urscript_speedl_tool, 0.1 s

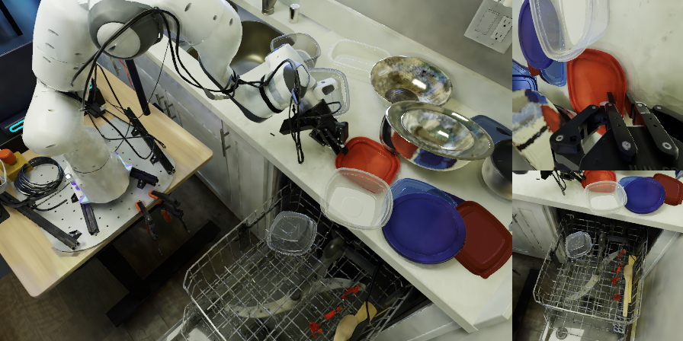R 251 786 619, 57 71 -40, -58 70 41, 21. Camera 812, 0 82 57, 100 0 0

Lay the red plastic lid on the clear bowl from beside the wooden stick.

speedl(in_tool([0.001, 0.007, 0.001, 0.00, 0.00, 0.00]), a=5)
rq_move(192)
